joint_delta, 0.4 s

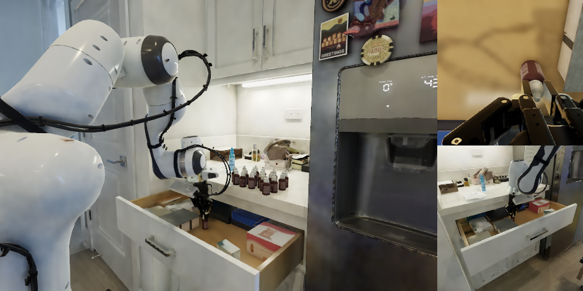R joints 5 38 -3 -111 -11 159 34, 665 24 -130, 19 -8 -98, 38 93 0, 19. Camera -183 -369 278, 93 36 -12, 36 -93 0

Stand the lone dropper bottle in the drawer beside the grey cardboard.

R500501500501500500500514
